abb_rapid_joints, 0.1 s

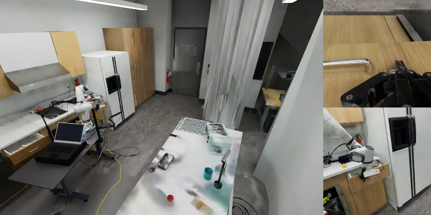R joints 41 33 -29 -125 68 134 -120, 179 -498 96, 44 7 -89, 15 98 16, 0. Camera -1600 1720 1543, 19 -86 -48, -98 -21 0
MoveAbsJ [41.5,32.8,-29.2,-125.1,67.6,134.4,-119.7], vmax, fine, tool0;
g_MoveTo 0.0;

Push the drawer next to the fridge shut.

MoveAbsJ [44.2,33.8,-26.8,-121.9,69.4,136.9,-114.9], vmax, fine, tool0;
g_MoveTo 0.3;
